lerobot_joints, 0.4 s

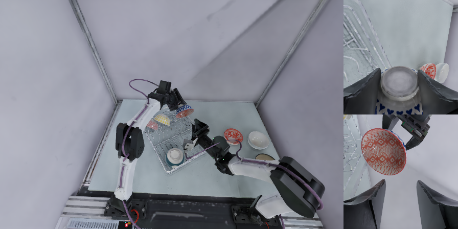R joints 44 91 38 55 3 -81, 366 -26 229, 77 64 3, 8 -14 99, 42. L joints -19 128 121 -34 16 -46, 534 44 202, 61 -51 -61, 8 -72 69, 52. Camera -83 70 830, 65 3 -76, 4 -100 -1
{"right_j1.pos": 43.5, "right_j2.pos": 91.2, "right_j3.pos": 37.6, "right_j4.pos": 54.6, "right_j5.pos": 2.9, "right_j6.pos": -80.9, "right_grip.pos": 51, "left_j1.pos": -18.9, "left_j2.pos": 128.2, "left_j3.pos": 121.4, "left_j4.pos": -33.8, "left_j5.pos": 16.0, "left_j6.pos": -46.1, "left_grip.pos": 62}

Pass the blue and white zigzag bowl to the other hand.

{"right_j1.pos": 43.5, "right_j2.pos": 91.2, "right_j3.pos": 37.6, "right_j4.pos": 54.7, "right_j5.pos": 2.8, "right_j6.pos": -80.9, "right_grip.pos": 52, "left_j1.pos": -14.8, "left_j2.pos": 115.7, "left_j3.pos": 101.0, "left_j4.pos": -17.5, "left_j5.pos": 41.4, "left_j6.pos": -82.6, "left_grip.pos": 41}
